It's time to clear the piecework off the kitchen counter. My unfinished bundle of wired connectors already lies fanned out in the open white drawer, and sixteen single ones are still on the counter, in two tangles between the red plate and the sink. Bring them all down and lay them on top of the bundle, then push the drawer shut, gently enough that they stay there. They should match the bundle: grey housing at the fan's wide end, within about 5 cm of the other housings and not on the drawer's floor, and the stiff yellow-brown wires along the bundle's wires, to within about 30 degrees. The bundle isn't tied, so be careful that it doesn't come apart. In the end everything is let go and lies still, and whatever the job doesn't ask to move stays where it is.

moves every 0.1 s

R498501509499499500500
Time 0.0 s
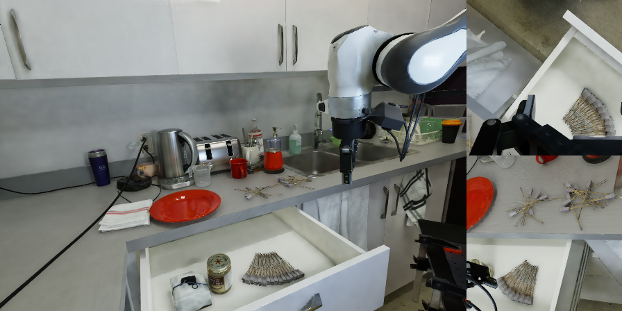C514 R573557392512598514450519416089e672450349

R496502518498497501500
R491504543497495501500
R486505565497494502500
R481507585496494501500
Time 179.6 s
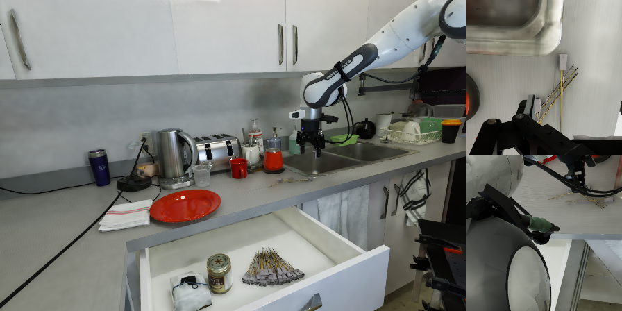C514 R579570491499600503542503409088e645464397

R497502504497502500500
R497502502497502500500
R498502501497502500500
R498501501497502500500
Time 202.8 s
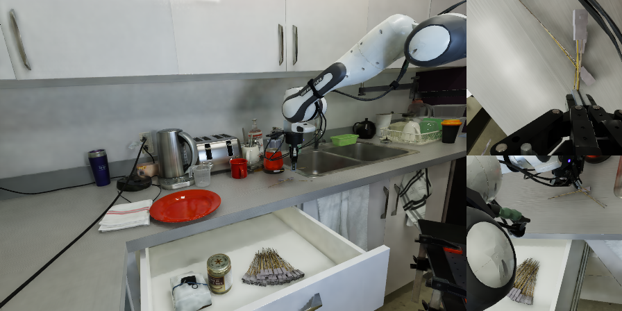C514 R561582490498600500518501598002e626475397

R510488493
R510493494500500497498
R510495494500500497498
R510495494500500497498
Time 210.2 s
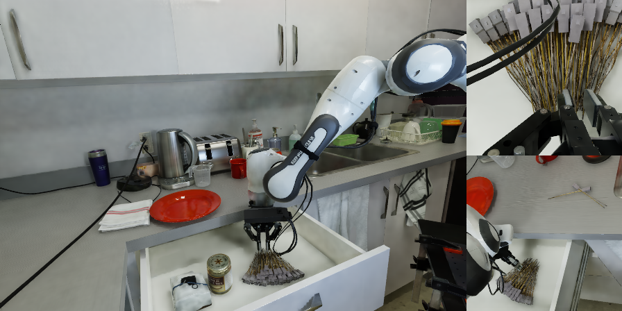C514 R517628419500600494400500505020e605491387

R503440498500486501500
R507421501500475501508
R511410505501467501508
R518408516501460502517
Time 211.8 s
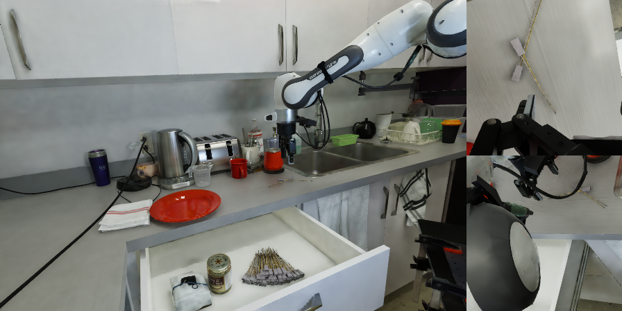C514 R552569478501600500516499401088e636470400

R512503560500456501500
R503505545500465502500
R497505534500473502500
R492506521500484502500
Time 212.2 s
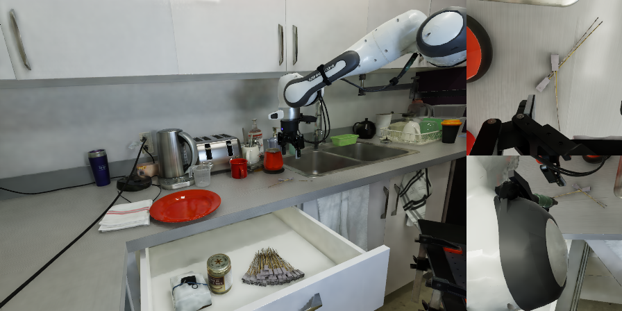C514 R558569490502600500548499412088e638474406

R490506513500491502500
R489506509500495502500
R489505507500497502500
R490505507
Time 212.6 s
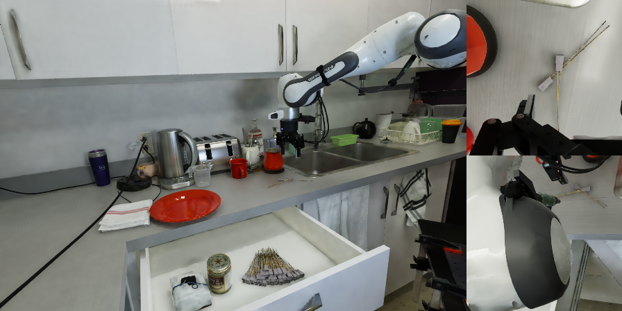C514 R557569491501600500552500415088e637475407

R491505507
R493506507
R495505505
R497503504
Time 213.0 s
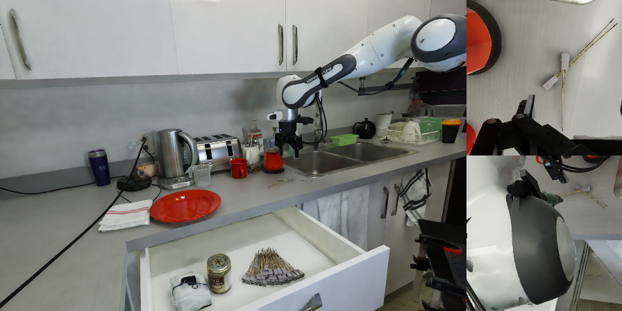C514 R556570493500600500553500415088e637477408

R498500502
R499498500
R500498499
R500499499
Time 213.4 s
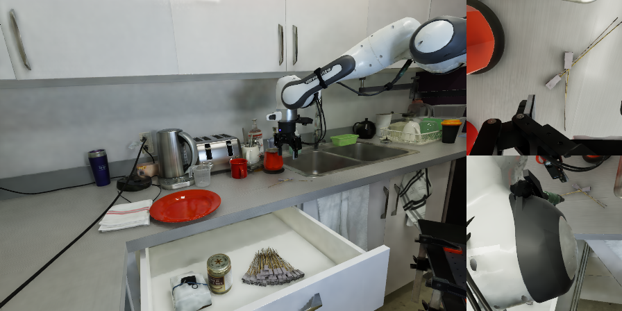C514 R555570494500600500553500415088e636478409

hold
hold
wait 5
R505506501500500499474
R508513502500500499474
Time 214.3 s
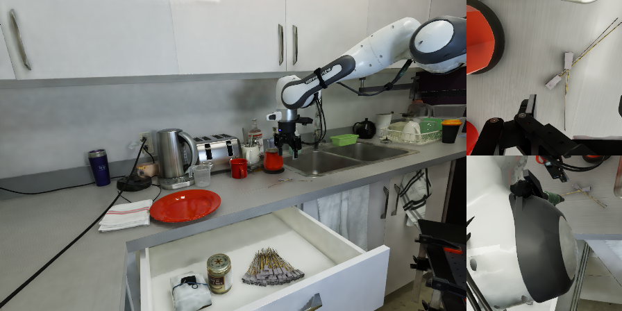C514 R555571494500600500553500415081e636478409

R514530506500500500460
R518545509500500500460
R515552510500500500468
R511553508500499501478
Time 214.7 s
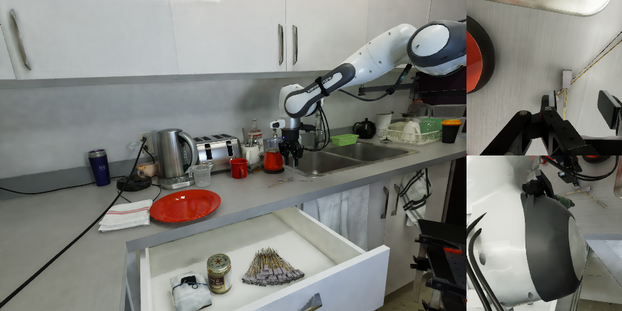C514 R560581495501600499553499415045e637480411

R504541505501499501487
R500530503
R499516502
R499507502
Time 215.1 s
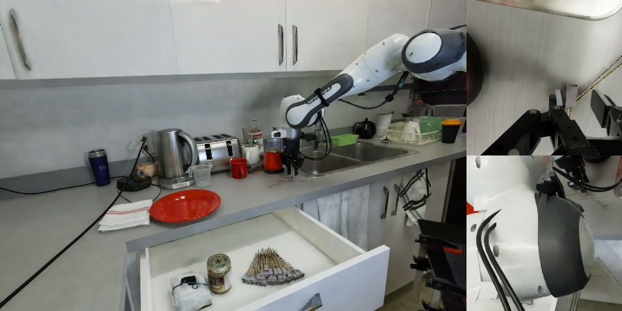C514 R561590496501600499554499416035e637483414

R500503502
R500502502
R500502502
R500502501
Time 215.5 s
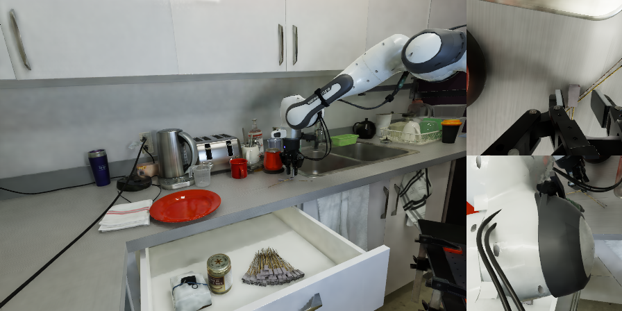C514 R560590496500600500553500416035e637483414

R501502500
hold
hold
hold
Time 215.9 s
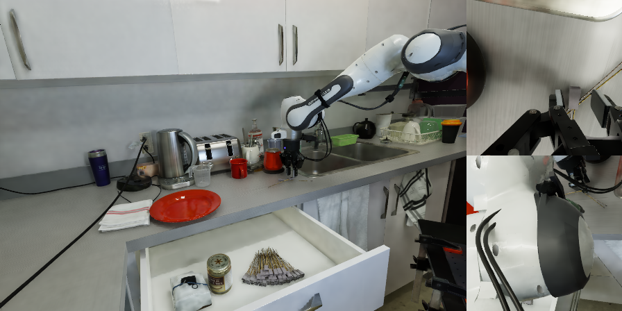C514 R561591496500600500554500416035e636483414

hold
hold
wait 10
R499505500
R498510500
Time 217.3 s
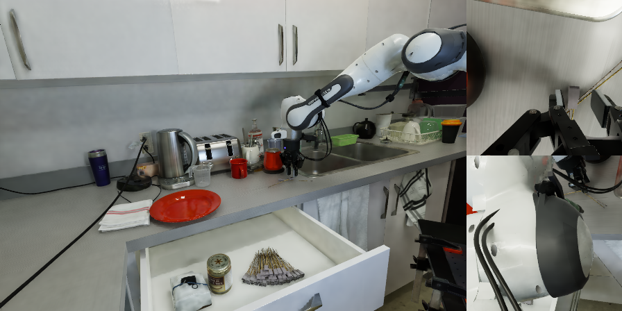C514 R561591496500600500554500416035e636483413

R498511500
R498512501
R497510502
R496508503
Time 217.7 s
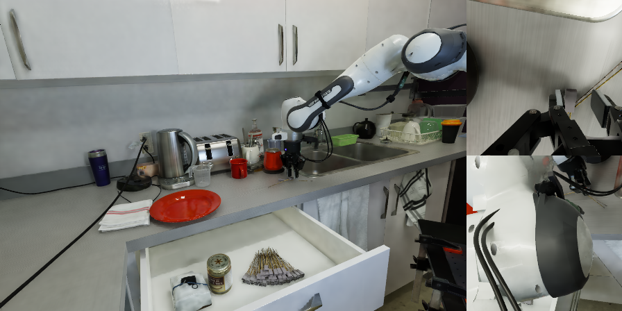C514 R561593495501600500554500416035e636483413

R496506504
R496506504
R496506504500501501488
R496506504500500501488
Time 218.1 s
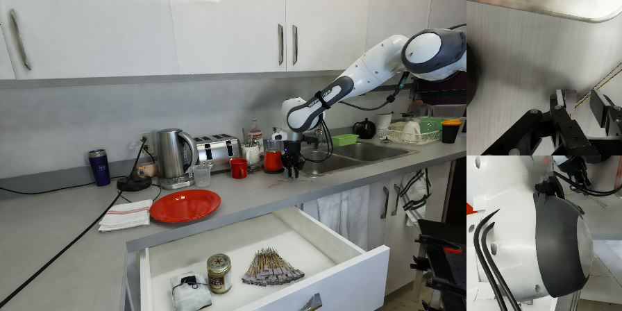C514 R562593495501600500554500416029e636483413

R496505504500500501474
R496505503500500500484
R497503503500500500476
R497501504500500500485
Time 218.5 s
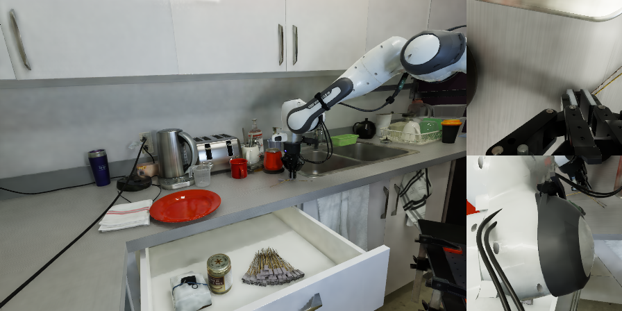C514 R561594496500600500554500416011e636483414

R498496503500500500489
R499493503500500500489
R500484501500500500489
R500475500
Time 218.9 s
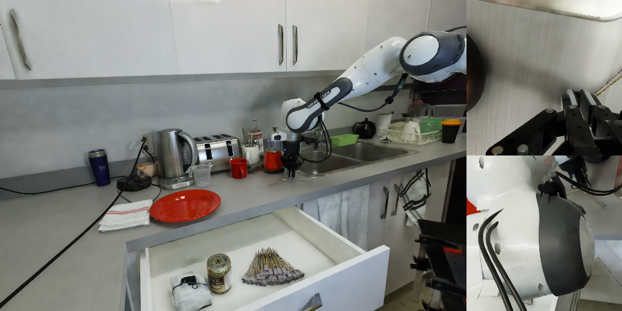C514 R560593497499600501553501416011e636484414

R501466498
R503458494
R504460491
R505465490497500499490
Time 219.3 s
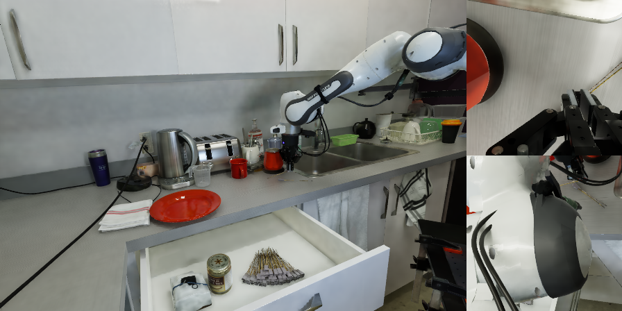C514 R559584499499600503553503415011e636482413

R505476489497500499490
R505486489497500499490
R505491489496500499490
R505493489496500499490
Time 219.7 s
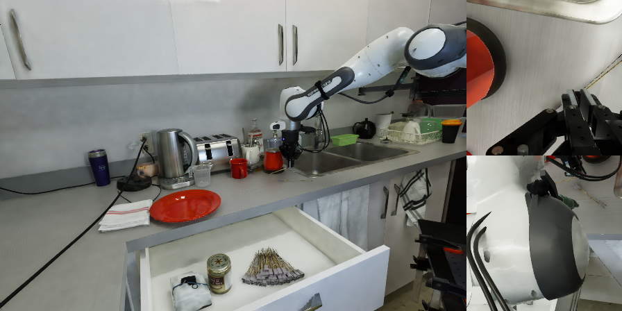C514 R560581499500600503553503415011e637481412

R504493489496500499490
R503493490497500500490
R503493491
R503494494
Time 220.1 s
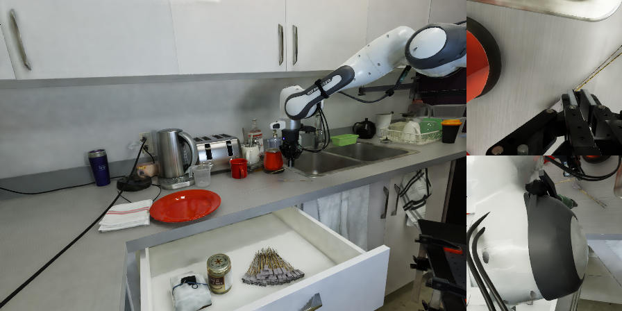C514 R560580497500600501553501415011e637480412

R503496495
R503499497
R503501497
R503502498
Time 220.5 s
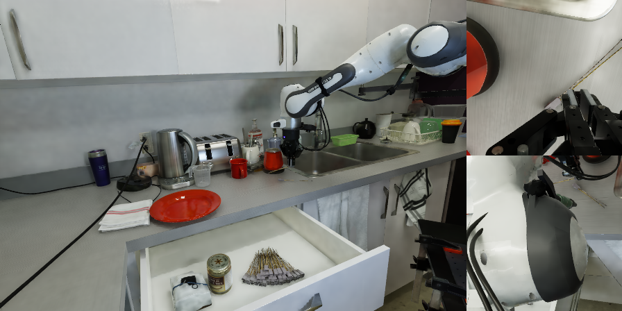C514 R560579497500600500553500415011e637479411

R502502499
hold
hold
R498500501
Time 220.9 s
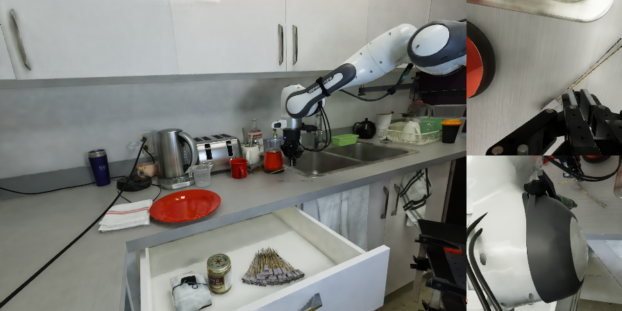C514 R561580496500600499553499415011e638479411

R498500501
R498500502
R498500502
R499501502
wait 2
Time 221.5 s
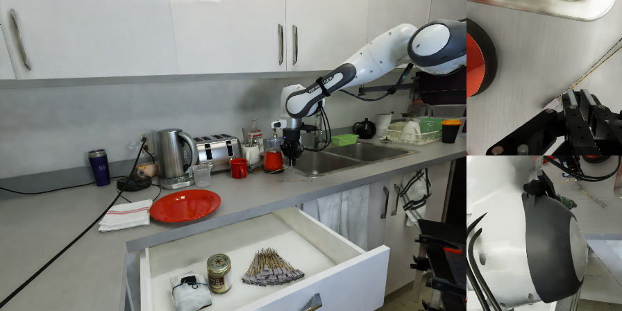C514 R561579496500600500553500416010e638479411

hold
hold
R497500492500512500490
R495500484500524500490
R488500462500537499490
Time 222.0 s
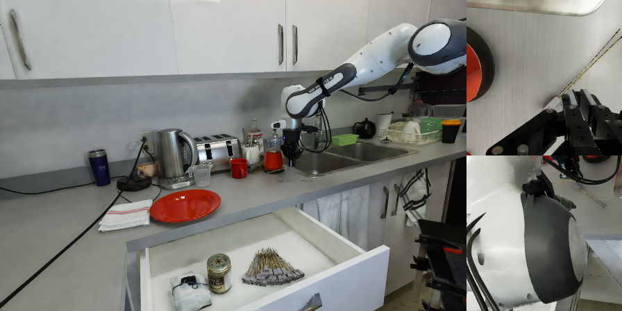C514 R559580494499600499542500409011e638478410

R484499443500544499490
R480497425501549498490
R479496415501553498490
R481495410501556498490
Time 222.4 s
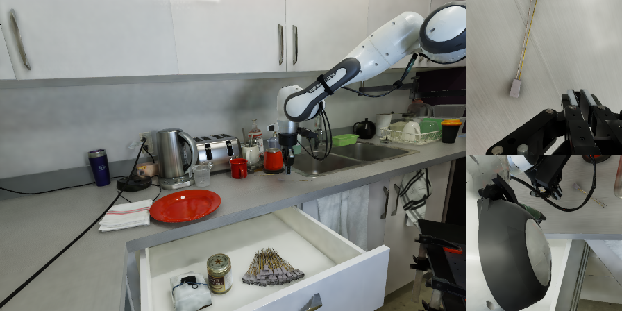C514 R551581474499600499495499400011e635471401

R483495410501558498490
R485495411501559498490
R485495412501559498490
R484496413501558498490
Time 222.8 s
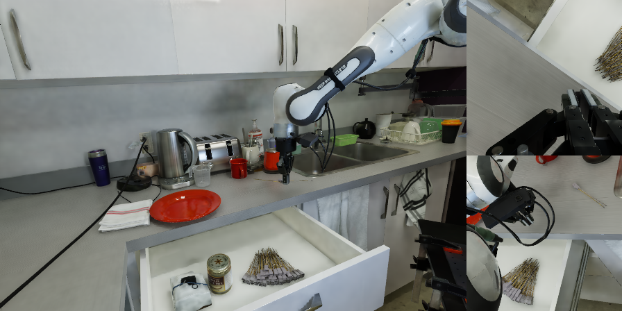C514 R543580446500600499441499419011e634464388

R483496414501557499490
R482497415502555499490
R481498416502553499490
R481504418501546499490
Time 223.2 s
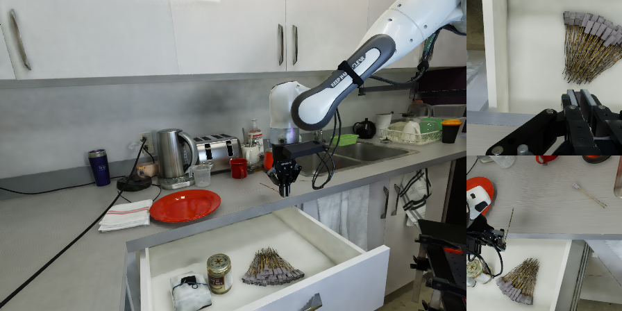C514 R536580418500600499408500461011e634460378

R480511419501541499490
R483533434501527499490
R486553447501516499490
R491574473501508499490
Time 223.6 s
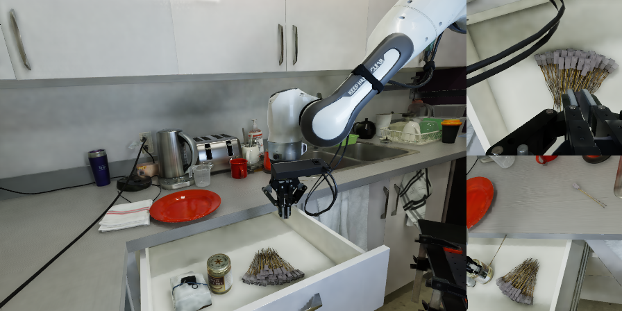C514 R531588396499600499401499487011e630461373

R493590493501504499490
R492592509502503499490
R490588517502502498490
R488574516
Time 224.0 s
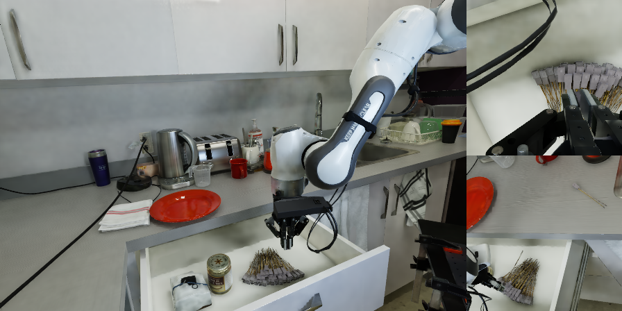C514 R532613396499600498401499490011e619470378

R485561514
R483544510
R484533507
R486524504
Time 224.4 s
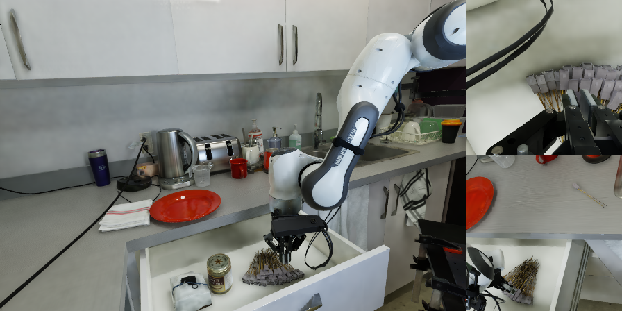C514 R531626398500600498400499490011e612478382

R488519504
R490515503
R491513504
R491511504
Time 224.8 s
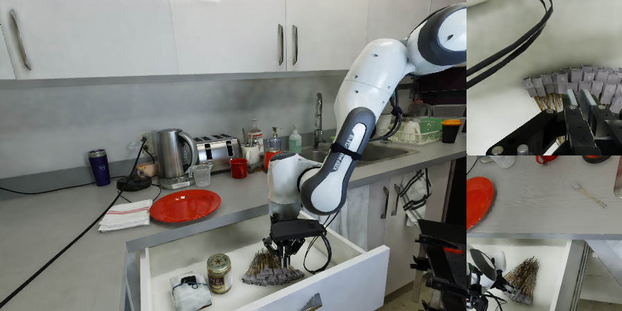C514 R530628398499600498400499490011e610480382

R491509504
R491508504
R492508503
R492508503
